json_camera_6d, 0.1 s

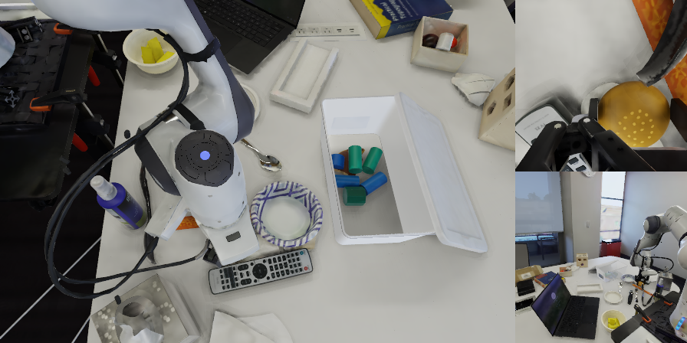R -58 142 684, 0 46 89, 37 -82 43, 69. Camera 689, 0 -45 -89
{"arm": {"position": [-0.058, 0.142, 0.684], "rotation": [-0.929, -0.330, 0.166, 0.369, -0.825, 0.428], "gripper": 0.069}}

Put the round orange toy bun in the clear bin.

{"arm": {"position": [-0.058, 0.142, 0.685], "rotation": [-0.929, -0.330, 0.165, 0.369, -0.826, 0.426], "gripper": 0.029}}
